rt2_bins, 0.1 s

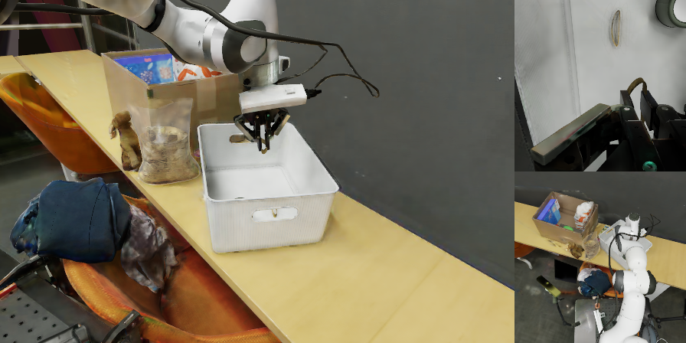R 789 -110 184, 16 -3 -99, -67 73 -13, 16. Camera 172 -446 549, 73 42 -54, 52 -85 5

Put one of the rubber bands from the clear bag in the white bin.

0 128 125 119 128 128 128 255
